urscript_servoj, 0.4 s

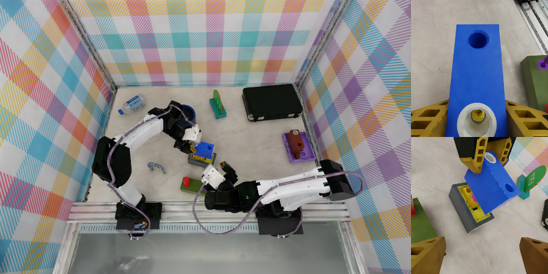R joints 95 71 46 -36 55 25, 116 -28 185, 79 35 -50, 58 -69 44, 69. L joints -27 96 73 -55 42 75, 250 51 154, -19 -66 -72, -96 28 -1, 40. Camera -172 1 967, 50 1 -87, -1 -100 -1
servoj([1.6565, 1.2356, 0.8106, -0.6213, 0.9606, 0.4289]) # right
rq_move(67) # right
servoj([-0.4785, 1.6835, 1.2770, -0.9664, 0.7349, 1.3109]) # left
rq_move(145) # left

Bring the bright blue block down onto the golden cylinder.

rq_move(64) # right
servoj([-0.4774, 1.6941, 1.2319, -0.9077, 0.7367, 1.3094]) # left
rq_move(255) # left
